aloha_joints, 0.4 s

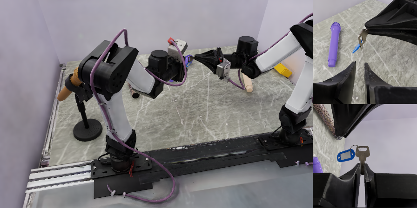R joints 21 91 33 54 -57 -90, 329 -46 195, 21 98 -3, 6 2 100, 6. L joints -40 83 29 50 8 1, 306 17 167, 67 -74 -6, -75 -67 -1, 16. Camera -489 273 687, 75 -13 -65, -18 -98 -1
[-0.702, 1.445, 0.504, 0.871, 0.134, 0.025, 0.18, 0.374, 1.584, 0.572, 0.947, -0.991, -1.572, 0.07]

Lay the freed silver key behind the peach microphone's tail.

[-0.703, 1.443, 0.535, 0.864, 0.129, 0.009, 0.17, 0.374, 1.584, 0.572, 0.947, -0.991, -1.572, 0.00]
